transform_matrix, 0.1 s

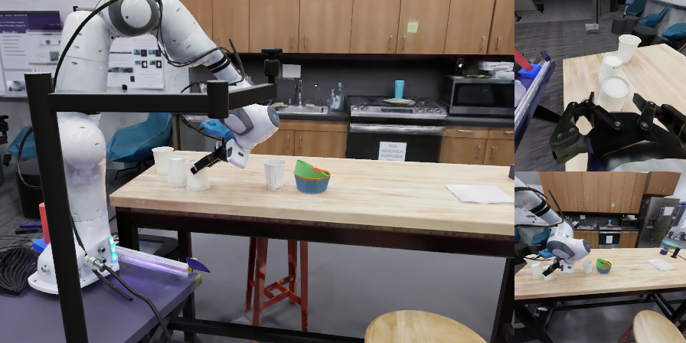R 419 -91 68, 8 81 -58, 100 -10 0, 87. Camera -766 -809 481, 88 38 -29, 40 -92 0
matrix: 0.055 0.995 0.079 0.419 0.582 -0.096 0.807 -0.091 0.811 0.002 -0.585 0.068; gripper: 0.087

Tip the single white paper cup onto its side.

matrix: 0.054 0.995 0.079 0.416 0.589 -0.096 0.802 -0.110 0.806 0.004 -0.591 0.093; gripper: 0.084
